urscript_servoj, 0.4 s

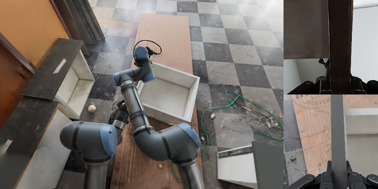R joints -65 -154 -28 -66 79 38, 951 -12 263, 42 -3 -91, -25 -96 -9, 21. L joints -90 -150 -108 82 75 -177, 699 51 246, 96 -25 8, 25 97 9, 22. Camera 256 -72 1091, 49 5 -87, 11 -99 0
servoj([-1.1344, -2.6894, -0.4826, -1.1542, 1.3755, 0.6550]) # right
rq_move(193) # right
servoj([-1.5638, -2.6127, -1.8873, 1.4391, 1.3065, -3.0893]) # left
rq_move(191) # left

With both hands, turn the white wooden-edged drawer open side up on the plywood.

servoj([-1.1271, -2.7118, -0.4569, -1.1667, 1.3582, 0.6558]) # right
rq_move(254) # right
servoj([-1.5528, -2.6315, -1.8797, 1.4457, 1.2966, -3.1095]) # left
rq_move(255) # left
